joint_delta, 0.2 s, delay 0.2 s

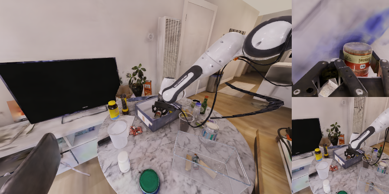R joints -8 53 10 -91 -1 155 52, 723 30 28, 16 12 -98, 79 57 21, 45. Camera 331 530 527, 65 -61 -44, -69 -72 -3

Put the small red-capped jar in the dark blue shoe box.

R497469503481502489501515
